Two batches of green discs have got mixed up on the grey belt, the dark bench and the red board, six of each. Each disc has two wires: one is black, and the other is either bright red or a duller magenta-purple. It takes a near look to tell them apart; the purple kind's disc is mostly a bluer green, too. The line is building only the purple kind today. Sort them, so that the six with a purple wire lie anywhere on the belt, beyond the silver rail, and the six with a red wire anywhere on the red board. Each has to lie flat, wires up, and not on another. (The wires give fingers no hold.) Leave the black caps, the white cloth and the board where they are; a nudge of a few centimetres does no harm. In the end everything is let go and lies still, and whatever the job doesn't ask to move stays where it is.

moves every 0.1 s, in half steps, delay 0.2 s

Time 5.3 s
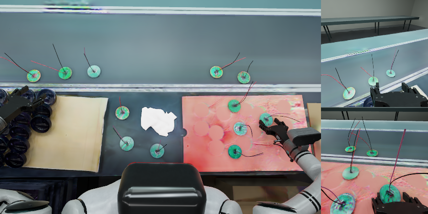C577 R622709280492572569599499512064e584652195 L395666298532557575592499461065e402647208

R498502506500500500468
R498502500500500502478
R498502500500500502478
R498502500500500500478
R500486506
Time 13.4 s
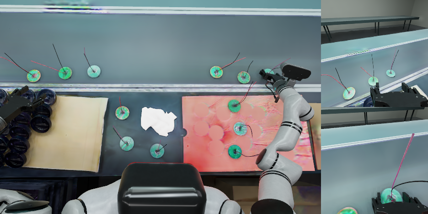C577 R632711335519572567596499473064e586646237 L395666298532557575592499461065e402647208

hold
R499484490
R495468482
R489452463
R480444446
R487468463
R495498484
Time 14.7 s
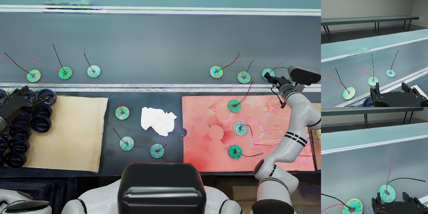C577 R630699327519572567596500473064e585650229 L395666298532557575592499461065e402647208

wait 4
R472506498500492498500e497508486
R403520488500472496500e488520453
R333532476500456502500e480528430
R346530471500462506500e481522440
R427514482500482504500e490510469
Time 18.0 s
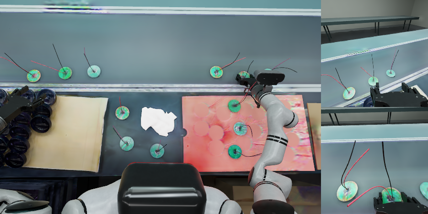C577 R602708331500572570600500499055e583653224 L395666298532557575592499461065e402647208

R515460465e523494470
R507490487
R496504498
hold
hold
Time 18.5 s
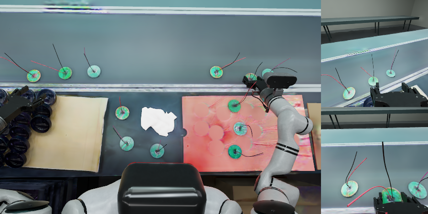C577 R604700325501572570600500499055e586652217 L395666298532557575592499461065e402647208

R508504473
R517508443
R517510445
R515510445
R515506439
R522512430
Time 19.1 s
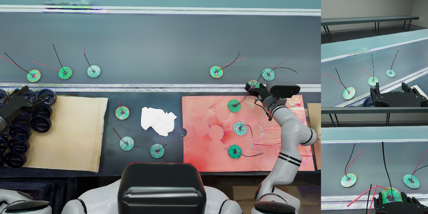C577 R607701315500572570600500500055e585653210 L395666298532557575592499461065e402647208

R519516433
R519520437
R514520453
R509522469
R503520484
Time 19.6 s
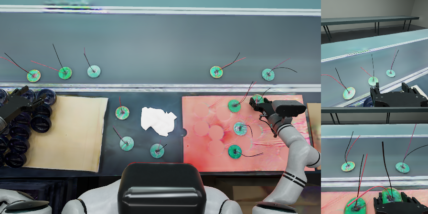C577 R612705299501572569600499500055e584652199 L395666298532557575592499461065e402647208

R503518490
R500512498
R498510498
R496506500500500500514
R498502500500500500510
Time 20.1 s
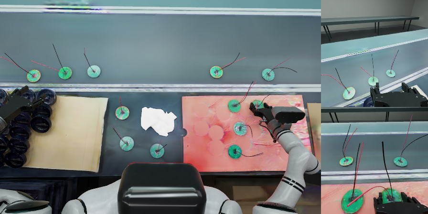C577 R613708297501572569600500499055e583653196 L395666298532557575592499461065e402647208

R500502500500500500508
hold
hold
hold
hold
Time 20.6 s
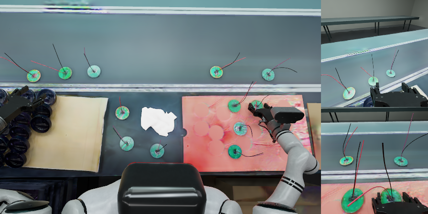C577 R613709297501572569600500499064e582652195 L395666298532557575592499461065e402647208

R497484492
R495466484
R493448463
R492436447
R497462462
R501490484
hold
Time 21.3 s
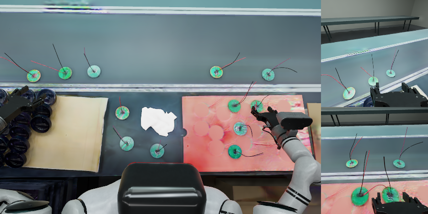C577 R611697289501572570600500499064e582651190 L395666298532557575592499461065e402647208

hold
hold
R481510468494492500500e493496481
R436526398482472497500e476484444
R396534345474456498500e459472414
R405524366478464502500e462474429
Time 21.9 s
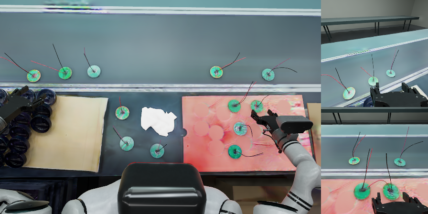C577 R605699281496575566600497509064e581649185 L395666298532557575592499461065e402647208

R455508436490486503500e479486466
R489502485
hold
hold
hold
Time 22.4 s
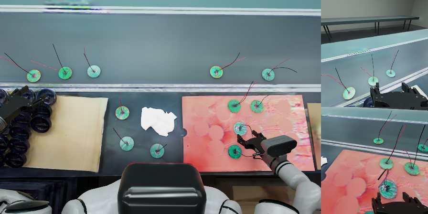C577 R593702264485581557597500524064e575646176 L395666298532557575592499461065e402647208

R497514508
R497528514
R495530518
R494526520
R494518524
R494512526
R494504528e513500509
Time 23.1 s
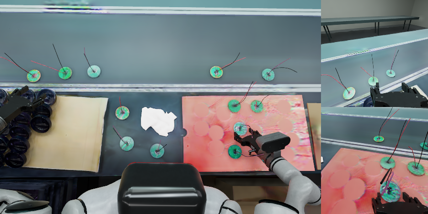C577 R592709268485581556597500524064e575648178 L395666298532557575592499461065e402647208

R494502524e515498507
R501500512500498498469
R502500504500500498469
R502500500500500498478
R502500500500500500478
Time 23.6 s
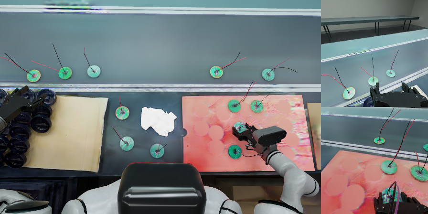C577 R591709272485581557597500525055e576649180 L395666298532557575592499461065e402647208

R502502500500500500478
R502488504
R502474506
R505456518
R506446529
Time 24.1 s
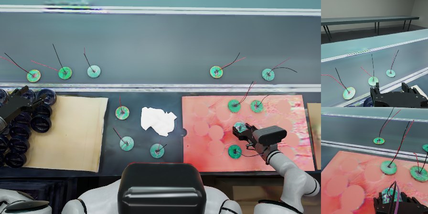C577 R591707273486581557597500524055e579648182 L395666298532557575592499461065e402647208

R506436547
R508432555
R505456537
R503484512
hold
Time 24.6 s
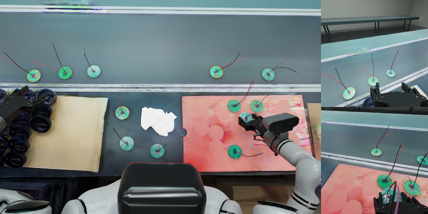C577 R593693282486581557597500524055e588647188 L395666298532557575592499461065e402647208

hold
hold
R504506528
R507510559
R507506559
R507508561
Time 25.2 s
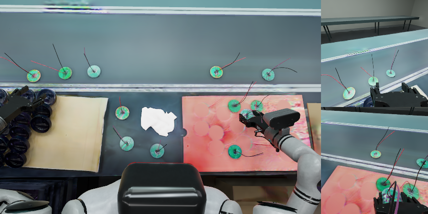C577 R593695287486581556597501524055e590647194 L395666298532557575592499461065e402647208

R511512567
R510510575
R506506549
R504506546
R509514559
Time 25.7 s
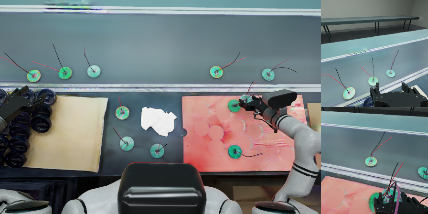C577 R595698303485581557597500524055e594647209 L395666298532557575592499461065e402647208

R510512575
R504506548
R504508548
R509518559
R510518573
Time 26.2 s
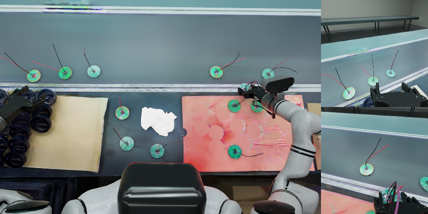C577 R597701315485581556597500524055e594646220 L395666298532557575592499461065e402647208

R504508546
R504512545
R509526557
R504516545
R499508532
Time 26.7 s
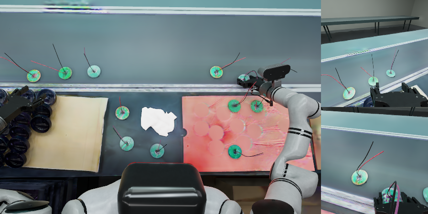C577 R600707329486581556597500524055e594643231 L395666298532557575592499461065e402647208

R504516526
R502518524
R501512518
R501510510
R500508506
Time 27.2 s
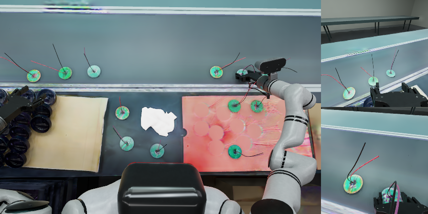C577 R600710335486581557597500525055e592640239 L395666298532557575592499461065e402647208

R498504504500500500514
R498500502500500500510
R498500502502500500508
hold
hold
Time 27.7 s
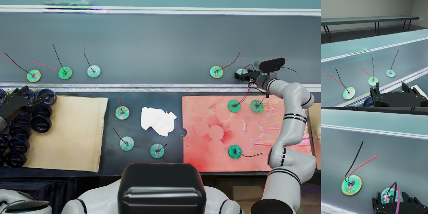C577 R600711336486581557597499525063e592640240 L395666298532557575592499461065e402647208

hold
hold
R500484500
R500470500
R504448498
R506434497
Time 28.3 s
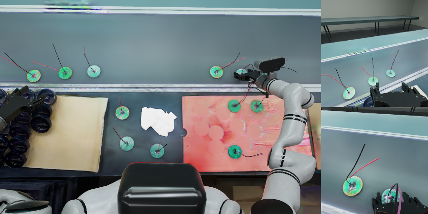C577 R599708336485580558597500524063e592640240 L395666298532557575592499461065e402647208

R506456498
R506488498
R504502496
R504502498
hold
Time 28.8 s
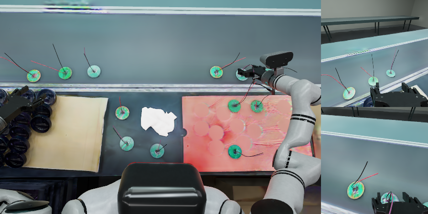C577 R600700336486580558597500525063e594638239 L395666298532557575592499461065e402647208

hold
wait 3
R470508496502490500500e497510490
R399524484512468505500e487534463
R336532469521454512500e475554440
R354526464517466513500e474548444
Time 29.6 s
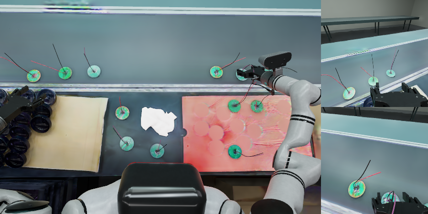C577 R587702334476577559592498540063e593641236 L395666298532557575592499461065e402647208

R429510482509488509500e486522471
R484500497
hold
hold
hold
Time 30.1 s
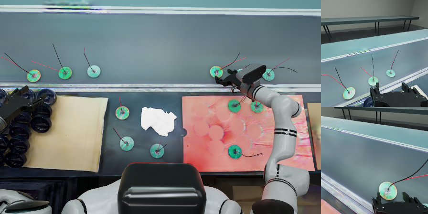C577 R574704331467572561587499549063e590646229 L395666298532557575592499461065e402647208

hold
R494514505
R491528511
R487532515
R486524519
R486516521
R484510523
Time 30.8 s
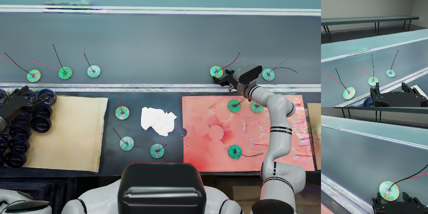C577 R573710333467572561588499548063e588647232 L395666298532557575592499461065e402647208

R484504523
R486500523
R493500513500498500469
R498500506500498500469
R500500500500500500477
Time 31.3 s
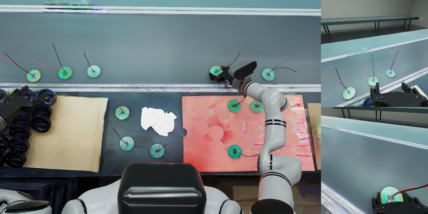C577 R569711338466572561587500549056e586646236 L395666298532557575592499461065e402647208

R502498500500500500477
R502500500500500500477
R502488496
R502472496
R511456485
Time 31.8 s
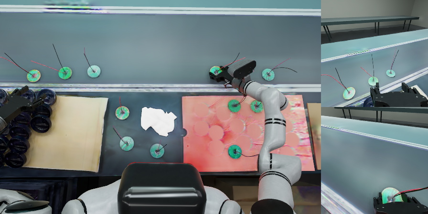C577 R569710338466572561587501549056e587646236 L395666298532557575592499461065e402647208

R518448473
R527442458
R530436448
R523462466
R511490489
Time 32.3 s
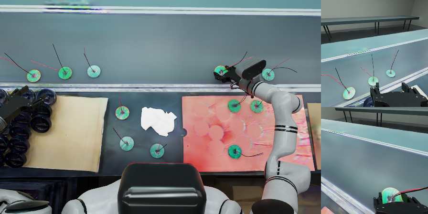C577 R572696331465571561587500549056e591645231 L395666298532557575592499461065e402647208

hold
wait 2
R509504487e501502492
R532514450496500502490e501510466
R558524404494500505490e497518436
R575528366494502505490e491522409
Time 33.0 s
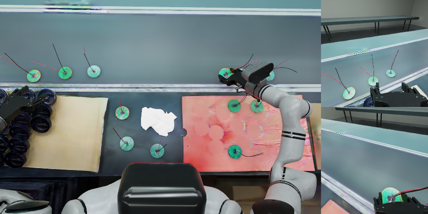C577 R578696323465572560587500550056e593646221 L395666298532557575592499461065e402647208

R579522338496502506490e485520392
R576512328500502502490e477514390
R565504337502504500490e472508397
R545498363502502498490e473502418
R525496414e482500450
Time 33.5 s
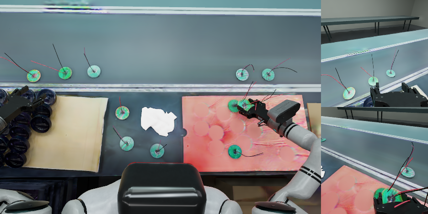C577 R596699288465572560587501549056e591649203 L395666298532557575592499461065e402647208

R507498464e490500479
R498500494
hold
hold
hold
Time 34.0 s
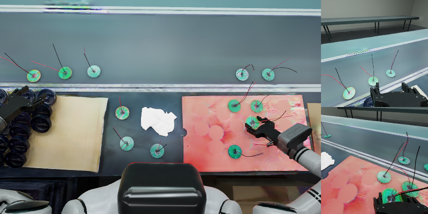C577 R599698277466572560587500549056e588649194 L395666298532557575592499461065e402647208

R503520492
R507540483
R507544485
R505534490
R502524496
R502518498
R500514500
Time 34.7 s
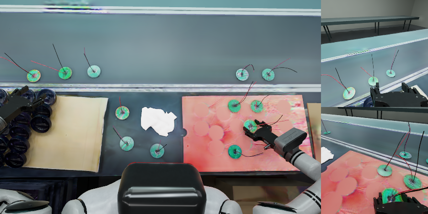C577 R601707274466572560587500549056e586650194 L395666298532557575592499461065e402647208

R500512502
R500506502500500498514
R500502502500500498510
R500500500500500500508
hold
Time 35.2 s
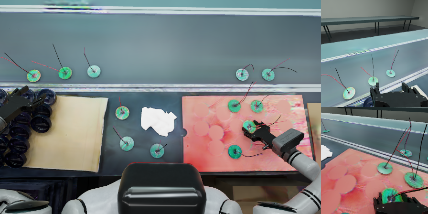C577 R601709274466572561587500549062e586650194 L395666298532557575592499461065e402647208

hold
hold
hold
R507484493
R509468483
R521448466
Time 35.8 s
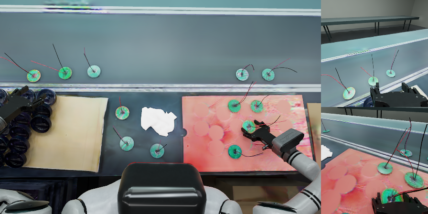C577 R601708273466572560587500549064e586649193 L395666298532557575592499461065e402647208

R528436452
R521458468
R507486489
hold
hold
